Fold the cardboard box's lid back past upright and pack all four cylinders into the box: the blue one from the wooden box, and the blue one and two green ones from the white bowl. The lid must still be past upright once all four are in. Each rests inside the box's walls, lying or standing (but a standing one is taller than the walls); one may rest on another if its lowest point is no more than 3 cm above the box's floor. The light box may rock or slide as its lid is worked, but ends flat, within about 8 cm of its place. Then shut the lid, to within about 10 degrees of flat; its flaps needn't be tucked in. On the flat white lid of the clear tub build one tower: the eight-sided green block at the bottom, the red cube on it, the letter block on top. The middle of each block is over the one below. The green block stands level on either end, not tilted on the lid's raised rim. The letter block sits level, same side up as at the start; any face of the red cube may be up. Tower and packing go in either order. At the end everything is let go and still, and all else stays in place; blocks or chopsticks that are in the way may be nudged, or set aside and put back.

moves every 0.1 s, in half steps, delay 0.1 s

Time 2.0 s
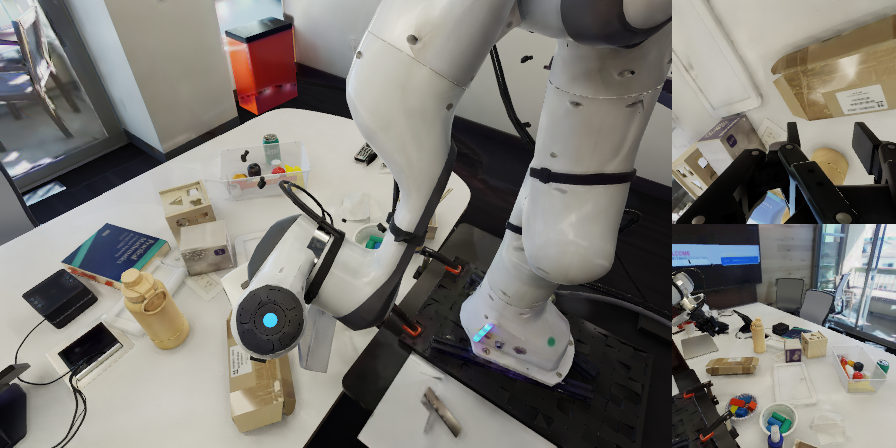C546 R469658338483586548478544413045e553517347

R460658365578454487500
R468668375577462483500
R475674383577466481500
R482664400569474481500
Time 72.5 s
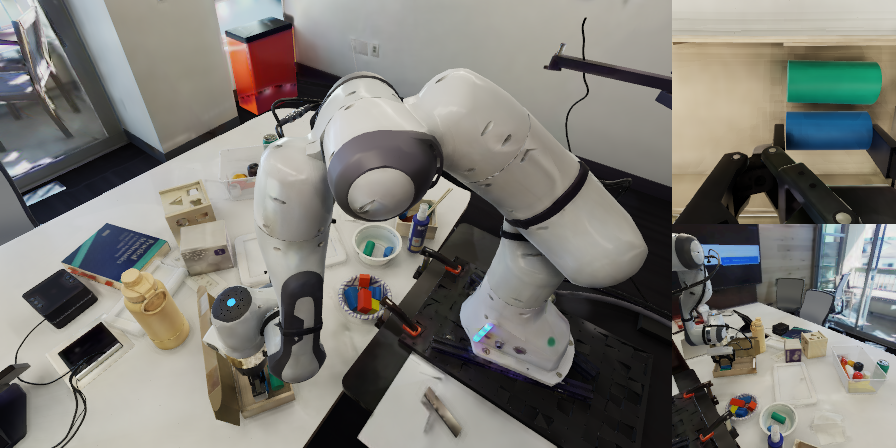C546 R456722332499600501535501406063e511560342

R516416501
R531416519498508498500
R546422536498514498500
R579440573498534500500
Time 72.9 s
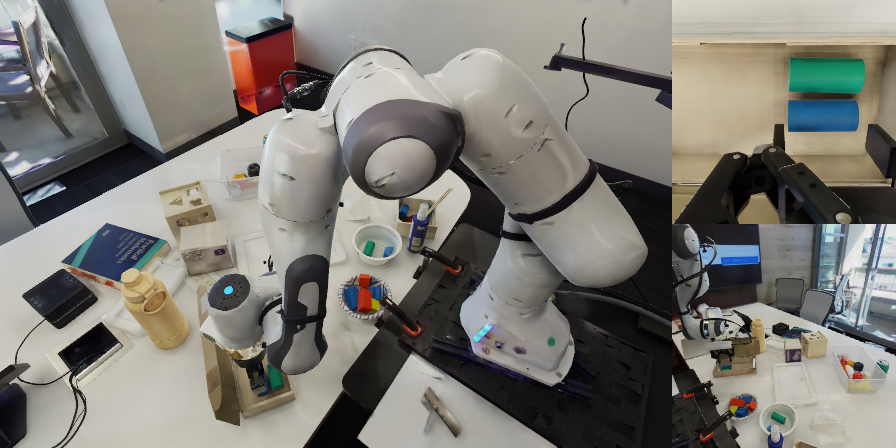C546 R457711334498600502534502406063e516551343

R603454605498552500500
R619464628497572504500
R623466639496584507500
R619468638496592509492
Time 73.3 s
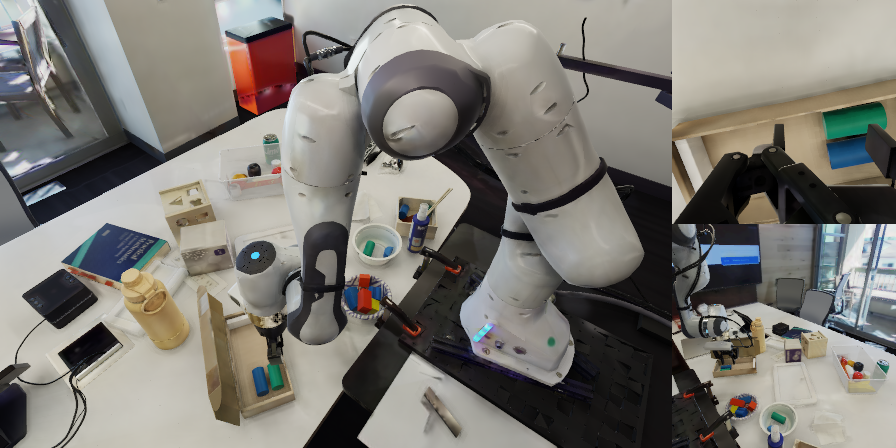C546 R470705349500600502508502400063e522542348

R613470635498598512492
R606472630498600512494
R601474627498602512500
R595478625496602511492
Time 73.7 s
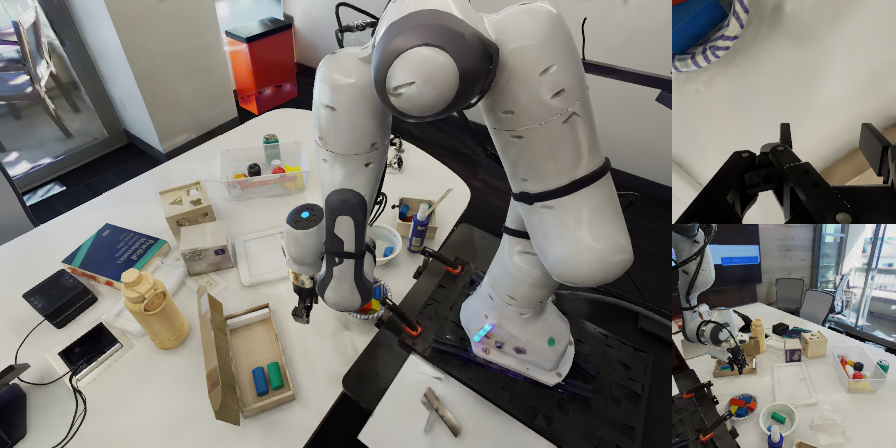C546 R487702370498600502460501408055e528537358

R589480626495604513492
R587484626493604513493
R584488627493604513500
R585494634493602513500
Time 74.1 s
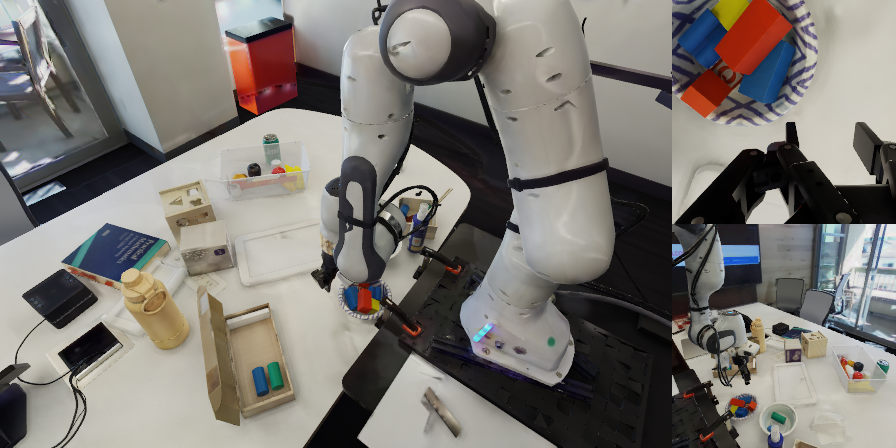C546 R502700389495600502419497441047e535535372

R586498640495602513500
R589506647495600513500
R588512651493596513500
R579524643494584511500
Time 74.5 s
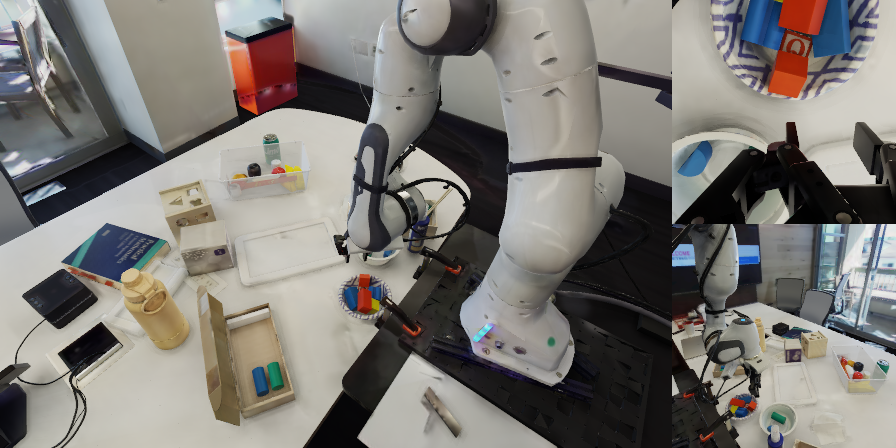C546 R515700408492600503402493482047e545534386

R568534636494572511500
R546546607494554509500
R526552583494540507500
R504546550495524505500
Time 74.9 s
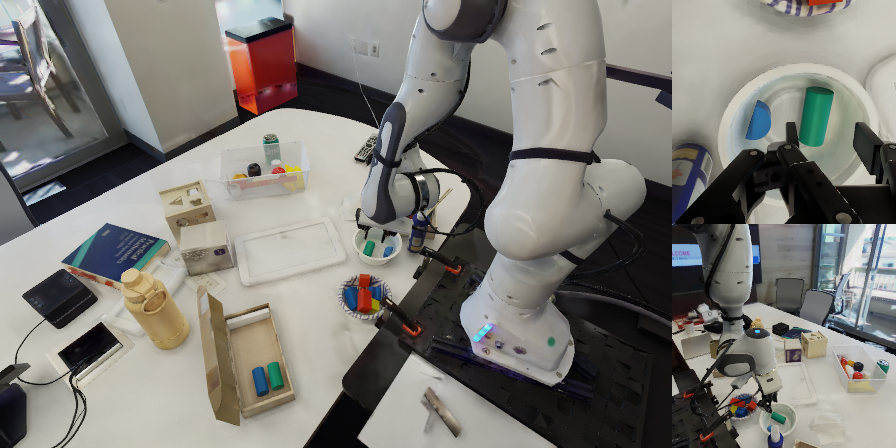C546 R531701430489599505403488523047e559537400

R489536524495514505500
R482526511495508503500
R482518507497504504500
R488514508
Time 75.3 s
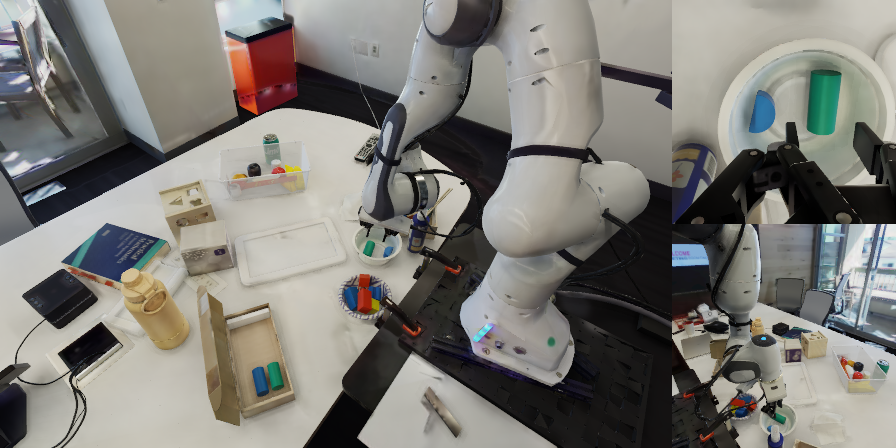C546 R532705433489599505405488529047e561540404

R490514508
R494512507
R497510505
R499508504
